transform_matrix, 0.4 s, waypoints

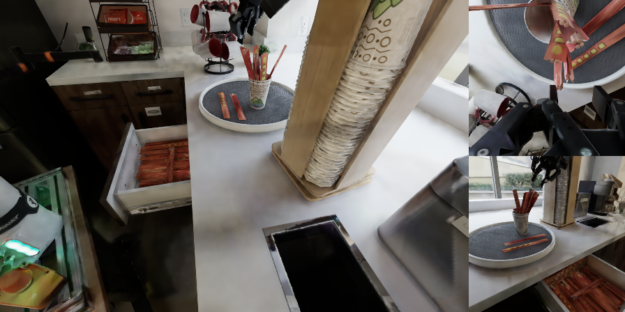R 717 -8 292, 30 48 -83, -91 -11 -39, 39. Camera 282 -508 416, 46 57 -68, 79 -62 1
matrix: 0.278 -0.914 0.296 0.717 -0.873 -0.111 0.475 -0.008 -0.401 -0.390 -0.829 0.292; gripper: 0.039

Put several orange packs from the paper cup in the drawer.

matrix: 0.270 -0.919 0.286 0.744 -0.875 -0.110 0.472 0.025 -0.403 -0.378 -0.834 0.227
